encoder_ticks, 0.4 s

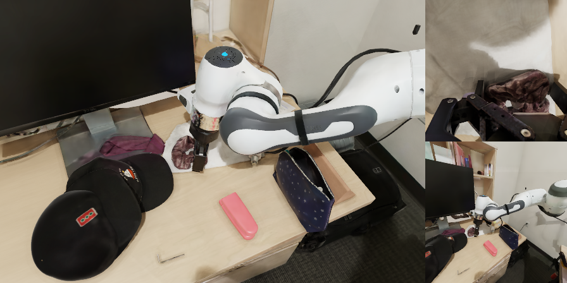R joints -31 77 64 -79 -67 123 -11, 734 177 2, 11 14 -98, -79 61 0, 88. Camera 316 398 686, 51 -33 -79, -54 -84 0
1699,2919,2774,1155,1280,3445,1919,88

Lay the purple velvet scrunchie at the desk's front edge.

1701,2918,2774,1154,1276,3439,1925,55
